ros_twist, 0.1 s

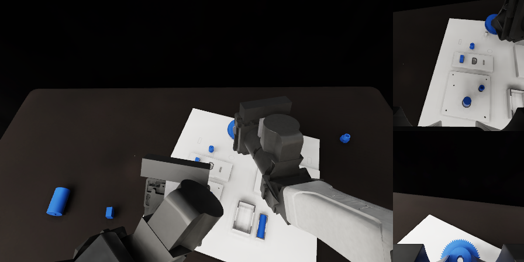R 532 -147 80, 94 19 -29, 20 -98 -1, 30. L 313 0 105, 72 -10 -69, -17 -98 -3, 50. Camera 175 -36 559, 59 0 -80, 0 -100 -1

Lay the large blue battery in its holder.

right_twist: {linear: {x: -0.005, y: 0.001, z: -0.041}, angular: {x: -0.02, y: 0.03, z: 0.03}}
right_gripper: {position: 0.000}
left_twist: {linear: {x: 0.013, y: 0.152, z: -0.009}, angular: {x: -0.01, y: 0.01, z: 0.08}}
left_gripper: {position: 0.049}
